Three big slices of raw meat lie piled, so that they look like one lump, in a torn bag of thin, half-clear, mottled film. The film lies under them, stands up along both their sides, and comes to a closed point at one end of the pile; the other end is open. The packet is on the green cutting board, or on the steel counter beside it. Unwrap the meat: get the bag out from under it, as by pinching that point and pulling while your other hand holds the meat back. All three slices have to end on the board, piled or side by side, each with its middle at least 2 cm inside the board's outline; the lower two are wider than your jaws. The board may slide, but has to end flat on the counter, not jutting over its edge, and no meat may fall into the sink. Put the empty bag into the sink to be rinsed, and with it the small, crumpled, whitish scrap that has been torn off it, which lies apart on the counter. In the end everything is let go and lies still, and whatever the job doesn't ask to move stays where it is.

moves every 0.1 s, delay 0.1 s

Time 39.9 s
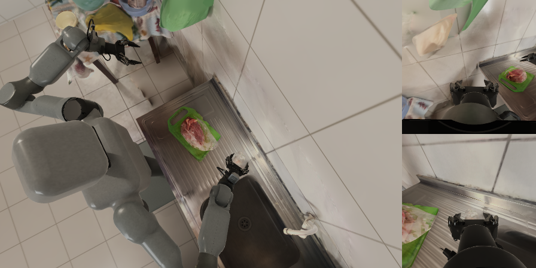C579 R556804275542569559582499443089e502703155 L427751400580559511512501401090e306720329

R499515500
R499509499499500500460
R499505498499501500460
R499503499500500500460
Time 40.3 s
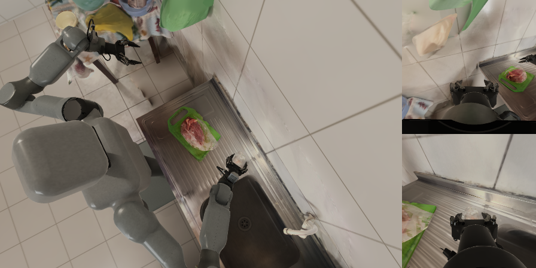C579 R556809275542570558582498442070e504704157 L427751400580559511512501401090e306720329

R498502500500500501460
R498503499500500501460
R499503498500500501460
R499502499500500500460
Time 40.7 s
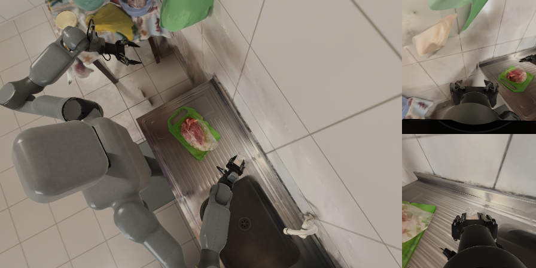C579 R556809275542569558582499442045e504704157 L427751400580559511512501401090e306720329

R500502499500500500460
R499502499
R499501499
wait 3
R497497495
R495492491
